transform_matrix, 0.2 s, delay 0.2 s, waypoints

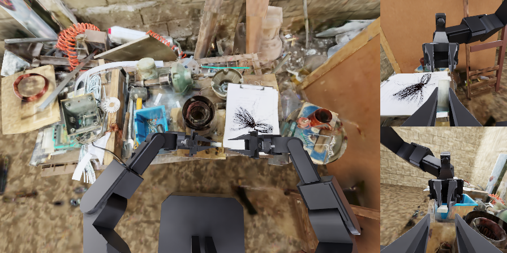R 476 -51 243, -5 100 3, 98 4 17, 33. L 477 14 230, -4 -100 3, -98 3 -19, 14. Camera 374 99 885, 25 1 -97, 4 -100 0
right matrix: -0.165 0.985 -0.050 0.476 -0.040 0.044 0.998 -0.051 0.985 0.167 0.033 0.243; gripper: 0.033
left matrix: -0.193 -0.980 -0.040 0.477 0.038 0.034 -0.999 0.014 0.981 -0.194 0.031 0.230; gripper: 0.014

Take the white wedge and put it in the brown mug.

right matrix: -0.154 0.987 -0.049 0.476 -0.041 0.043 0.998 -0.047 0.987 0.156 0.034 0.240; gripper: 0.034
left matrix: -0.196 -0.979 -0.045 0.479 0.032 0.040 -0.999 0.012 0.980 -0.197 0.023 0.231; gripper: 0.000
